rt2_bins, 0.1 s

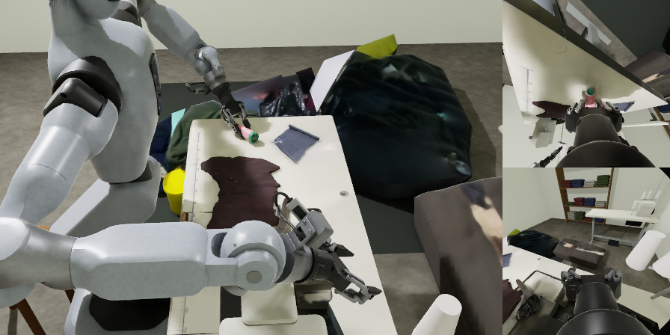R 537 -457 213, 74 29 -60, 36 -93 -1, 90. L 335 279 10, 46 -62 -64, 81 59 1, 33. Camera 305 -954 894, 3 77 -64, 100 -4 0

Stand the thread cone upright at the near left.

0 128 128 128 128 128 128 0 127 129 133 127 132 131 255
